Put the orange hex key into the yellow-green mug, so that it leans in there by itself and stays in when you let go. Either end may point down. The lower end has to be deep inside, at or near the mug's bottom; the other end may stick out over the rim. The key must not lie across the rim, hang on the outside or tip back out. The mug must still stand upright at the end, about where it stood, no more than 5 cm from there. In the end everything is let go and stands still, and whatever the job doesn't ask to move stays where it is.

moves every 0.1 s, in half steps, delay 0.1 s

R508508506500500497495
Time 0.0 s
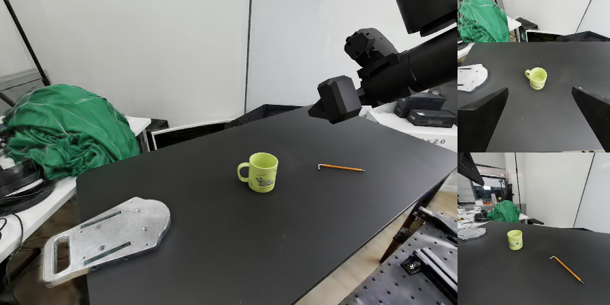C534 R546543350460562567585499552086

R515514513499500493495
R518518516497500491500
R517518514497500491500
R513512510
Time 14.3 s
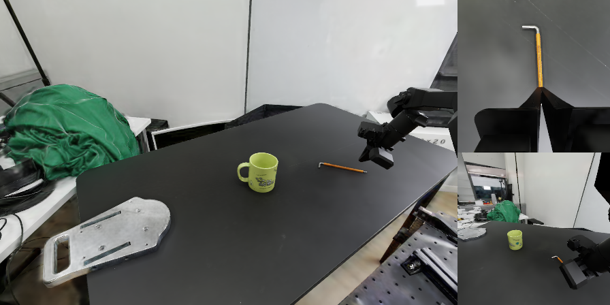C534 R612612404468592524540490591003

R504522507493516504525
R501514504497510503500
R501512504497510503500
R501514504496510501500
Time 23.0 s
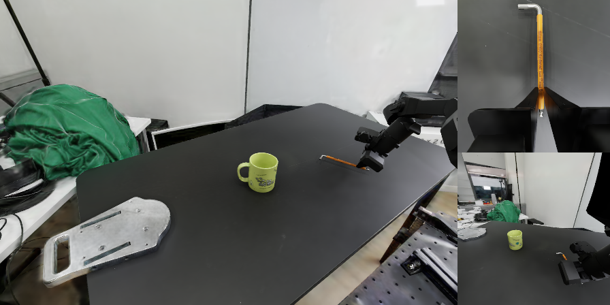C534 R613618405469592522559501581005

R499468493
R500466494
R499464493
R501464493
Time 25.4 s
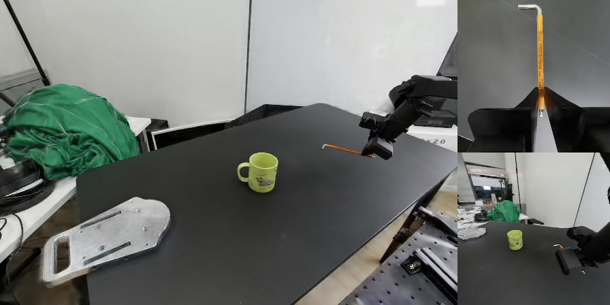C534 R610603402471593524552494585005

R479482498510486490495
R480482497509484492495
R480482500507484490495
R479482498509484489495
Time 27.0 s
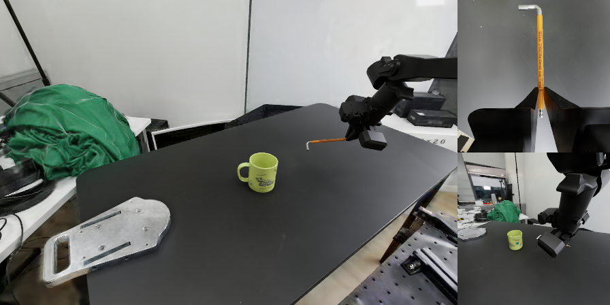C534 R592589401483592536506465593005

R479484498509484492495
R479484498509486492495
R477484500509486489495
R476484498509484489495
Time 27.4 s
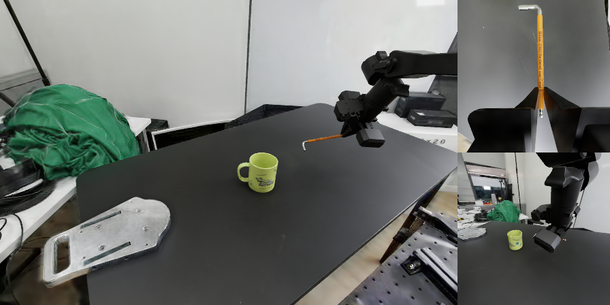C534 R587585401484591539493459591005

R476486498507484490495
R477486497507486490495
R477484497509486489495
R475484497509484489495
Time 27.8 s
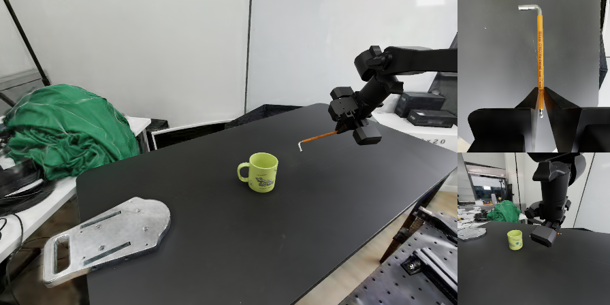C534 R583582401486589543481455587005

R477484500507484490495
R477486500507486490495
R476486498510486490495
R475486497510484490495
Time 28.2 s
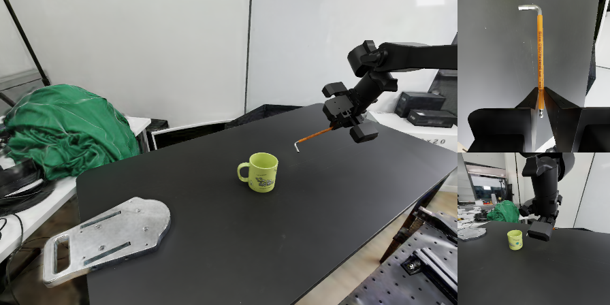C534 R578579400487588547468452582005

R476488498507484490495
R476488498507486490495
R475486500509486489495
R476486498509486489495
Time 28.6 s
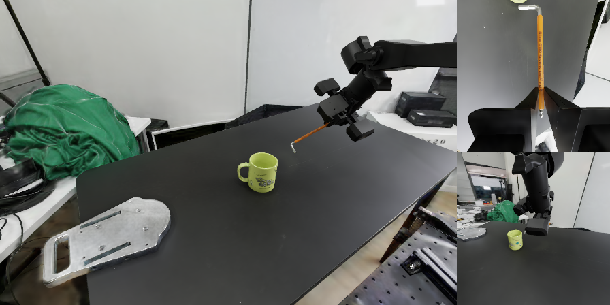C534 R572576400488585550456450575005

R476486498509486489495
R484492498506492494495
R484492498506492494495
R479490498507488493495
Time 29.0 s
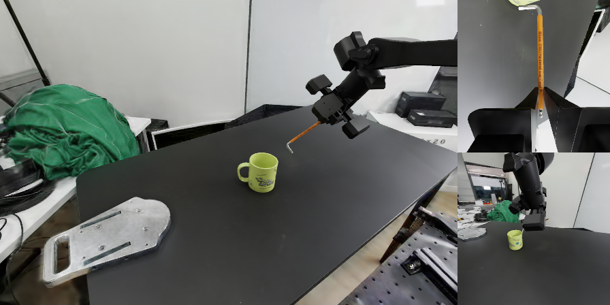C534 R568574400488583554447449568005

R473486498510486490495
R473488498509486489495
R483494500504492493495
R483492500504492493495
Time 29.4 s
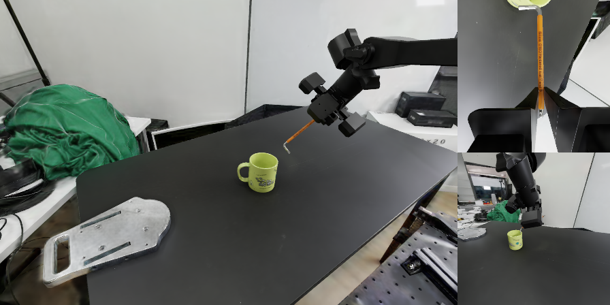C534 R563571400488581557438449560005

R479488498509488492495
R473488498510486490495
R473488498510486490495
R482492498506492494495
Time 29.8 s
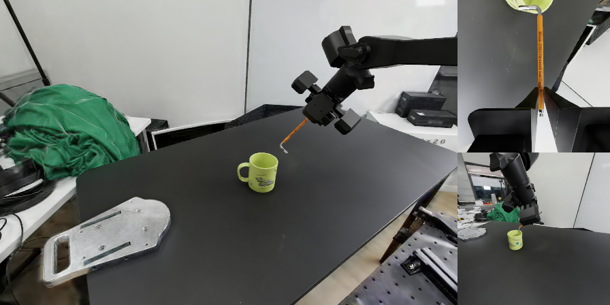C534 R559569399487579561431449552005

R483494500506492494495
R479492498507490490495
R473490498509488489495
R470490498510486490495
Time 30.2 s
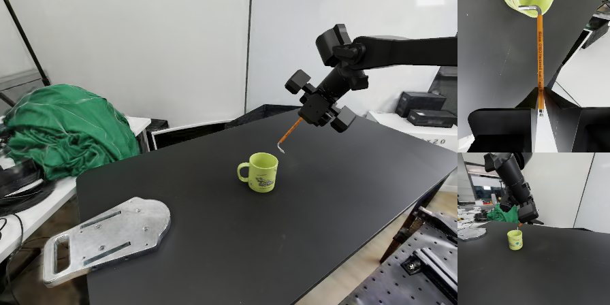C534 R554568399487576563425451544005

R482494498507490493495
R482494498507492493495
R476492498509490492495
R473492498510488490495
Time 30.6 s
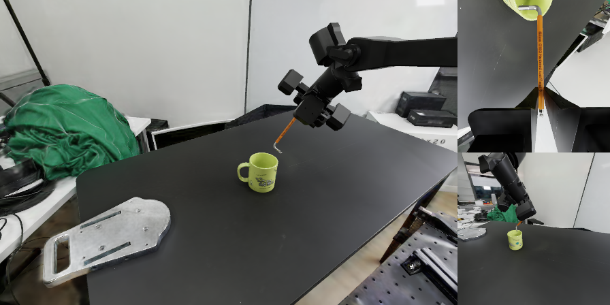C534 R550566399486573567419453536005

R473494498507488490495
R479496498506492492495
R480496500507492493495
R482498498507492493495
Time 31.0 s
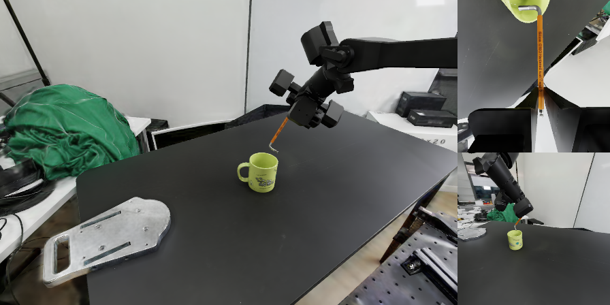C534 R545565399485570570414456527005

R482498498506492494495
R484498498506494494495
R486500500504494496495
R486500500504496496495
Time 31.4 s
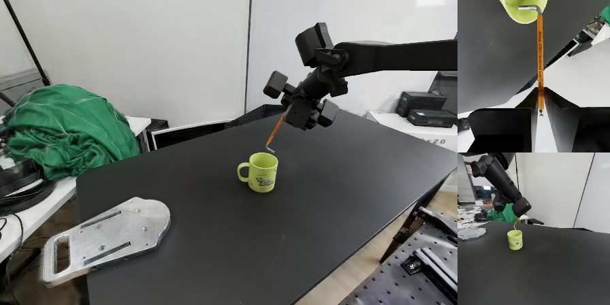C534 R541564398484568572411458520005

R489498500504496496495
R489498500504496496495
R492502500503496497495
R494500500
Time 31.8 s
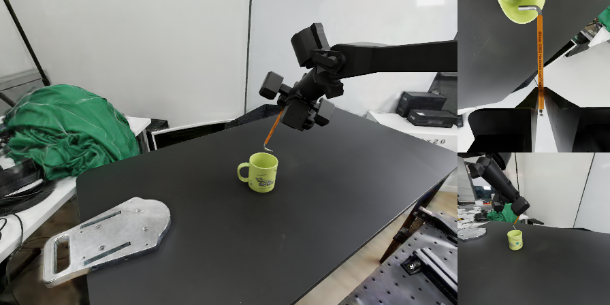C534 R538564398483566573410460516005

R494504500500498497495
R492502500501496496495
R492504500503496497495
R492504500504498496495
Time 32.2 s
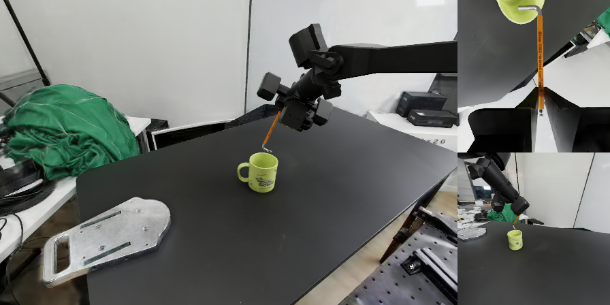C534 R537564398483566573409461513005

R492502497503498497495
R492502497503496497495
R490502498503496497495
R490502501503496497495
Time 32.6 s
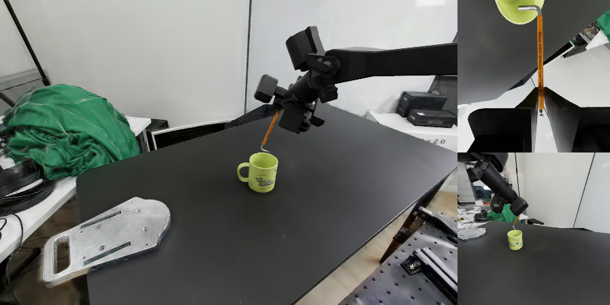C534 R535564398483564575408463511005

R492502500503498497495
R494500500
hold
hold
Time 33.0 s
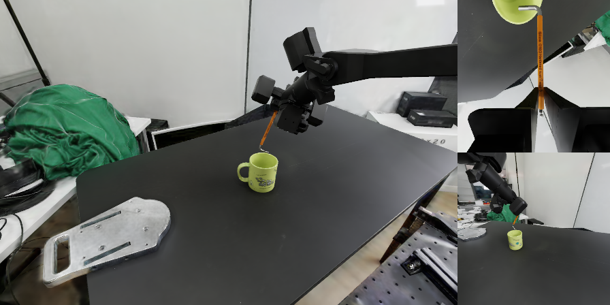C534 R534564398482563575407464508005

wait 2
R500514500
R501524501
R501528501
R503528500
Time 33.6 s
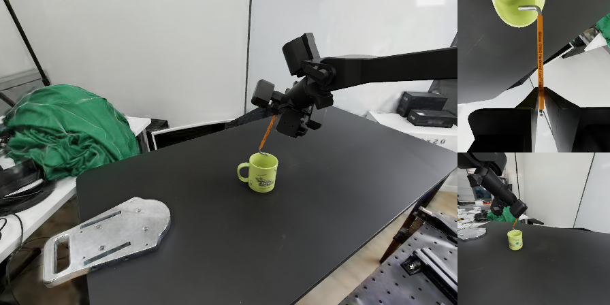C534 R534567398482563575407464509005

R501530499
R500534497
R500530497
R501526499
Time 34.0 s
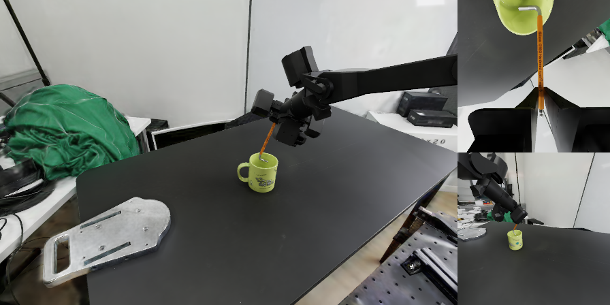C534 R534573397482563575407464509005

R500526497
R500528497
R500530497
R499528496
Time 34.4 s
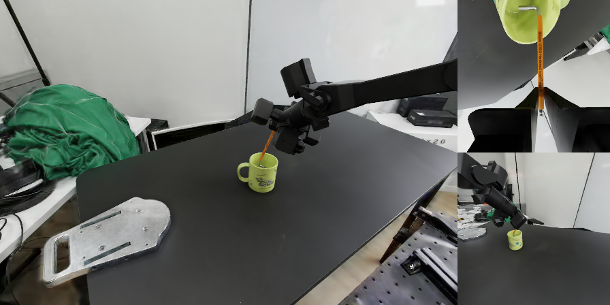C534 R534579397482563575407464508005

R500526497
R500518497
R501516499
R499516499
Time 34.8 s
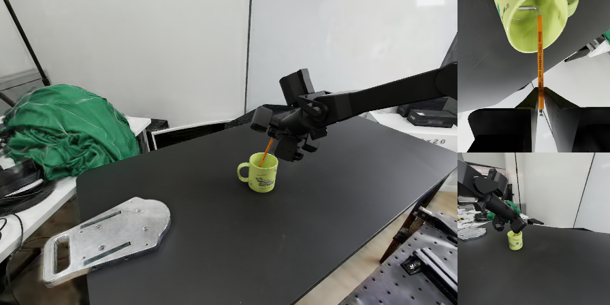C534 R534583396482563575407464508005

R499516499
R500516497
R501514499
R501514499
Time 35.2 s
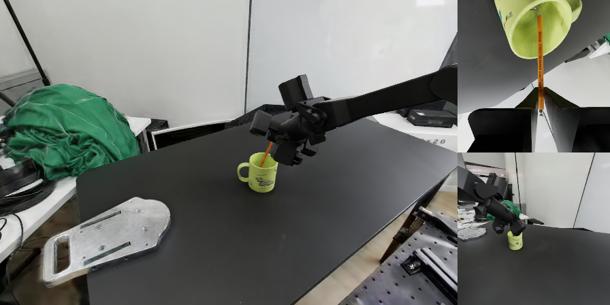C534 R534586396482563575407464508005

R500512500
R499510499
R499510499
R501510499
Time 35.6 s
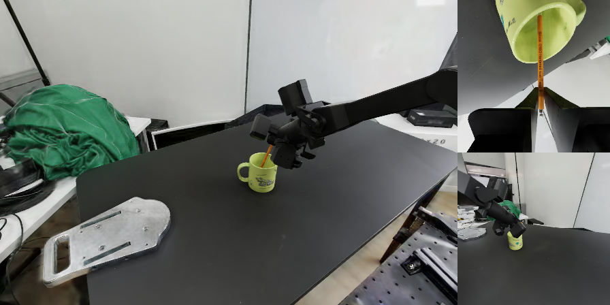C534 R534589396482563575407464508005

R501508499
R501510499
R499508499
R500506500
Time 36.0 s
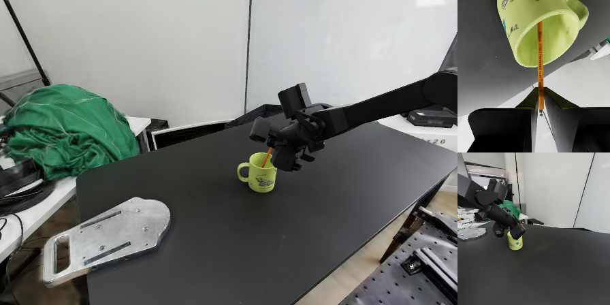C534 R534590395482563575407464508005

R500508500
R499508499
R499508499
R500506500
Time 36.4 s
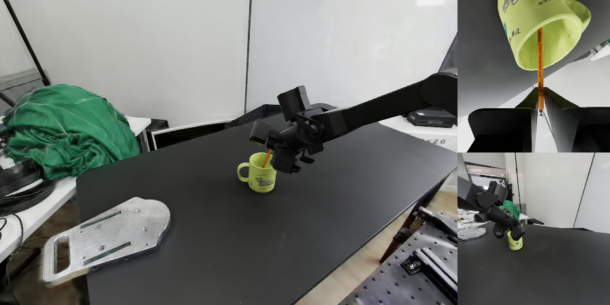C534 R534592395482563575407464508005

R501506499
R501506499
hold
hold
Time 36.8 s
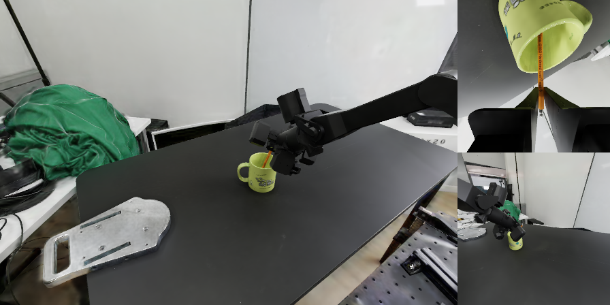C534 R534593395482563575407464508005

hold
R503500500499500499525
R503500500499500499525
R500500500500498500521
hold
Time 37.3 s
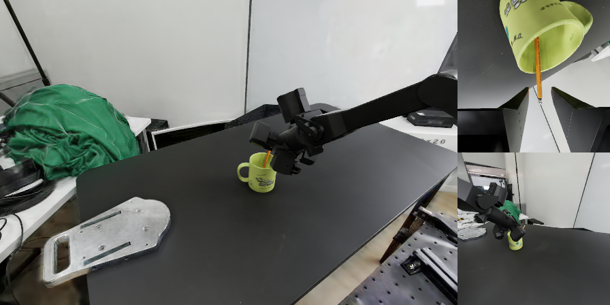C534 R534593395482564575407464508030

hold
hold
hold
R500488492
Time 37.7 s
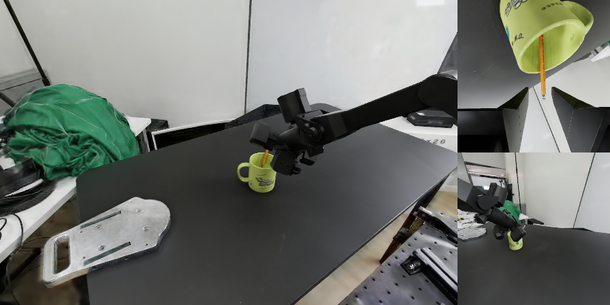C534 R534593395482564575407464508030

R503482483
R503484486
R504484487500502500511
R506480486500502500511
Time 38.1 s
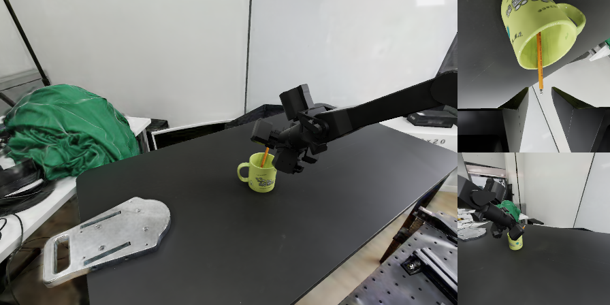C534 R534590393482563575407464508033

R503474483500500500506
R503476483
R503476483
R503484489
